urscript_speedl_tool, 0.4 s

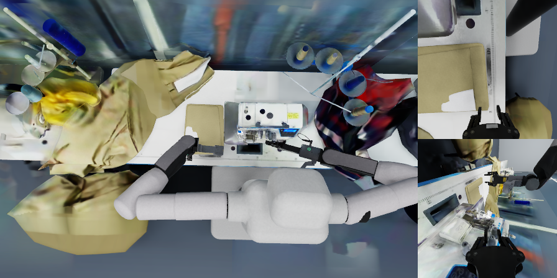R 264 1214 169, -90 32 31, -32 -95 6, 22. L -99 1358 139, -6 100 -1, -5 -2 -100, 38. Camera 1416, 0 99 15, 100 0 0

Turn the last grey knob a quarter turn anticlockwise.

speedl(in_tool([0.007, -0.024, -0.009, 0.02, 0.09, -0.25]), a=5) # right
rq_move(180) # right
speedl(in_tool([0.000, 0.000, 0.000, 0.00, 0.00, 0.00]), a=5) # left
rq_move(116) # left
